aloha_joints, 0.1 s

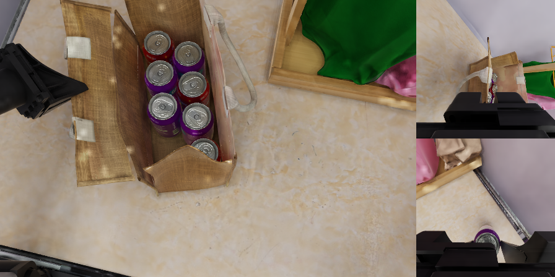R joints -32 62 49 -44 1 1, 205 -436 124, 45 -30 -84, -55 -84 0, 63. L joints 12 72 57 -25 33 -41, 341 259 207, 74 -39 -54, 24 -60 76, 2. Camera 147 -3 762, 27 6 -96, 22 -98 0
[0.210, 1.257, 0.994, -0.436, 0.568, -0.713, 0.03, -0.563, 1.086, 0.849, -0.766, 0.009, 0.009, 0.85]

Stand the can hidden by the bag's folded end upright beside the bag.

[0.210, 1.257, 0.994, -0.436, 0.568, -0.713, 0.00, -0.557, 1.086, 0.808, -0.753, 0.015, 0.012, 1.00]
